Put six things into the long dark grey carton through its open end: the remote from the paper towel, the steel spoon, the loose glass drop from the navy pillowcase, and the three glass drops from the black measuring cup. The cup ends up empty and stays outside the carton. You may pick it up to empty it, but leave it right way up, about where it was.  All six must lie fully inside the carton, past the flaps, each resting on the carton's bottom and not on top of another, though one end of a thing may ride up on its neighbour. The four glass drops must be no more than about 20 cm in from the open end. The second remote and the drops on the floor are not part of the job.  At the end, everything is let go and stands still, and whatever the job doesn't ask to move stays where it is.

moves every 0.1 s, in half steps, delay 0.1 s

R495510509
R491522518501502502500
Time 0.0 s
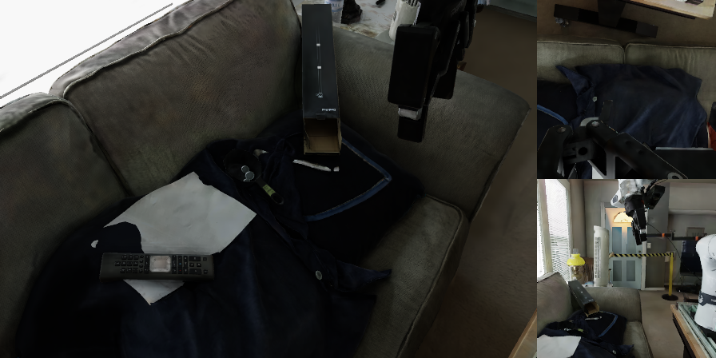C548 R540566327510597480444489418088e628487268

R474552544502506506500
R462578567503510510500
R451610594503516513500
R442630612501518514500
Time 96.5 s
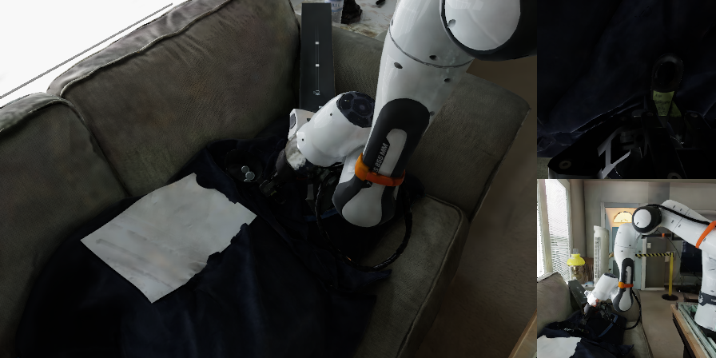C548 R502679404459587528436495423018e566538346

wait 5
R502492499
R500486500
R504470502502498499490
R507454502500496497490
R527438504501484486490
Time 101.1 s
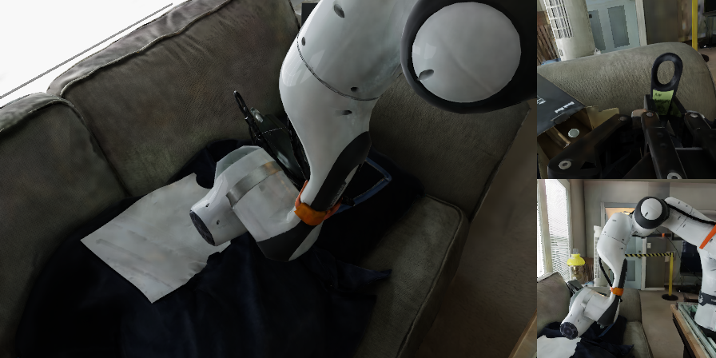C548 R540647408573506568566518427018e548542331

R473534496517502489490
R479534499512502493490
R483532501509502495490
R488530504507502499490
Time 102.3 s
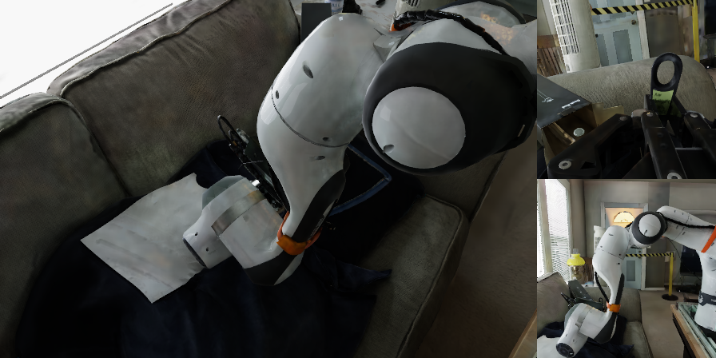C548 R537651407573496568567519429018e543553329

hold
R502494499
R502496499
R502496499
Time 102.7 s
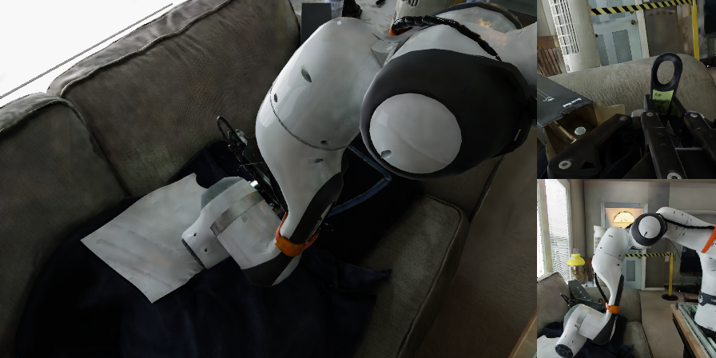C548 R536651407574497568567520428018e543554329

R502496499
R502496499
hold
hold
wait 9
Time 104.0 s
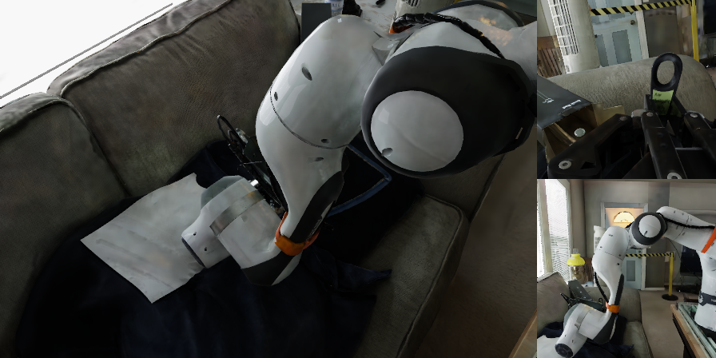C548 R537651407574496568567520428018e543553329

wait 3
R500498503
R500494503
R503484503497500503490
R505476506494500505490
R520472518484500518490
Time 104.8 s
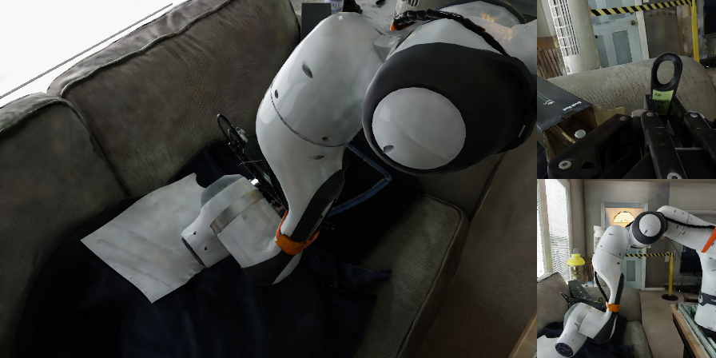C548 R537649407574496568567520428018e544552329

R533472528474500529490
R551476541460500546490
R566478547449500557490
R571484546442500565490
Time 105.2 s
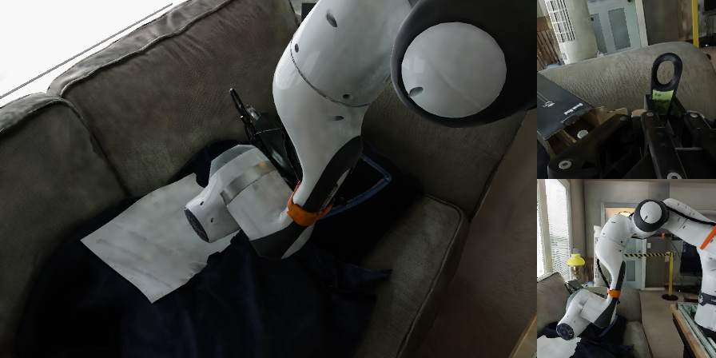C548 R541647413572518567563522426018e553537333

R573488542439498568490
R566496534440496569490
R560504529442496568490
R553512524443494567490
